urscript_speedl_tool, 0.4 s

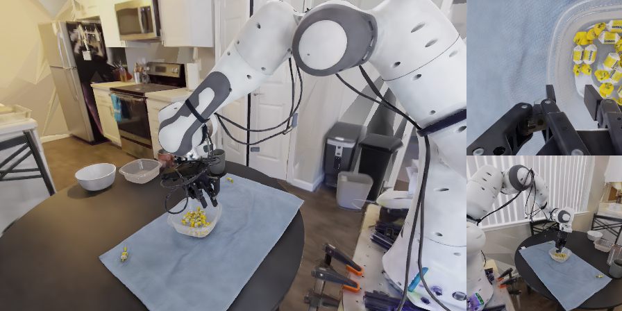R -80 474 672, 33 94 -10, -90 35 28, 36. Camera 568, 0 40 92, 100 0 0

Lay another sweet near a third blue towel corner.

speedl(in_tool([0.005, 0.052, 0.054, -0.39, -0.04, -0.21]), a=5)
rq_move(190)
